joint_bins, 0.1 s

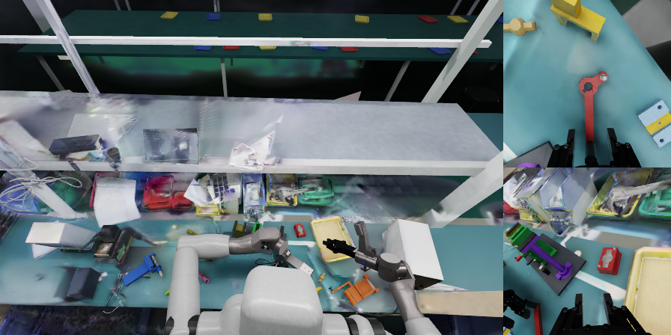R joints -44 59 31 -114 65 33 34, 367 -287 157, 56 66 -50, 50 -75 -43, 26. L joints -66 13 87 -100 4 46 -76, 263 -92 76, -16 -21 -96, -79 61 -1, 39. Camera -52 57 1192, 63 0 -77, 2 -100 1

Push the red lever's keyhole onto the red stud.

128 128 128 128 128 128 128 90 132 126 131 132 130 126 132 141
